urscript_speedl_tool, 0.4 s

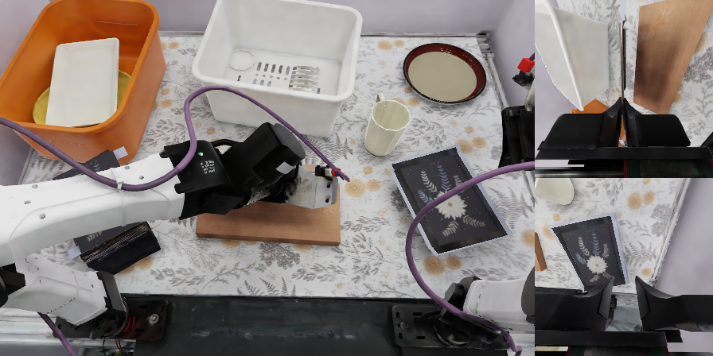R 425 601 358, -2 91 41, 100 -2 10, 39. L -15 605 350, 35 76 55, -5 60 -80, 2. Camera 775, -1 88 48, 100 1 0

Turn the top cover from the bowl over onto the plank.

speedl(in_tool([0.000, 0.000, 0.000, 0.00, 0.00, 0.00]), a=5) # right
rq_move(144) # right
speedl(in_tool([-0.012, 0.013, 0.006, -0.02, -0.03, 0.01]), a=5) # left
rq_move(255) # left
